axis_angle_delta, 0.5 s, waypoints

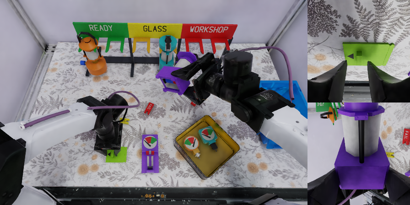R 360 -75 243, 70 54 -46, -24 -43 -87, 68. L 201 160 26, -1 1 -100, 1 -100 -1, 36. Camera 14 7 708, 50 0 -87, 1 -100 1

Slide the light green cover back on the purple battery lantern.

right position: -0.1 0.1 0.0; rotation: -0.35 -0.03 -0.94 0.4; gripper: 2.8
left position: 0.4 -0.2 -0.6; rotation: 0.25 -0.66 -0.71 0.9; gripper: 3.7
